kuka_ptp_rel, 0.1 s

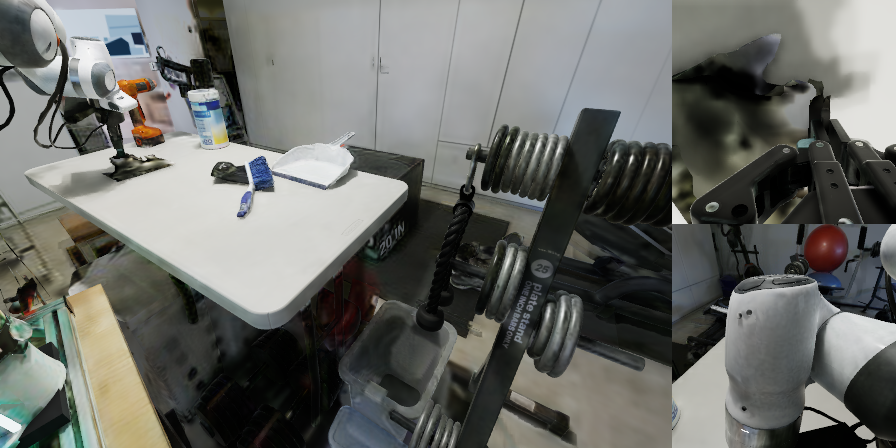R joints 49 46 18 -75 -4 131 74, 716 -348 56, 27 7 -96, 94 -22 25, 9. Camera -525 -206 380, 62 -57 -54, -69 -73 -3

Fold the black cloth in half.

PTP_REL {A1 0.54, A2 0.34, A3 -0.52, A4 -0.06, A5 -0.41, A6 0.58, A7 0.55}
GRIP(2.6)
